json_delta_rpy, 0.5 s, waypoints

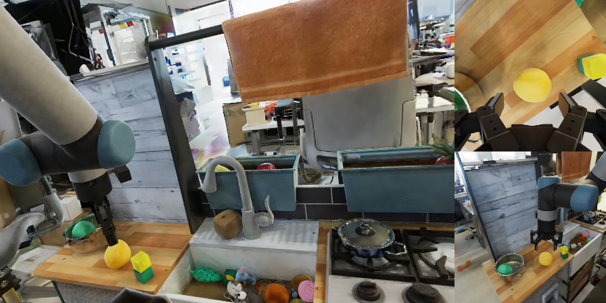R 586 251 95, 3 7 -100, -60 -80 -8, 71. Camera 179 -294 428, 86 41 -30, 37 -91 -19

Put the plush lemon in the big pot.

{"arm": {"position": {"x": 2.8, "y": 0.9, "z": -57.3}, "rotation": {"roll": -2.4, "pitch": 1.4, "yaw": -3.8}, "grip": 1.00}}
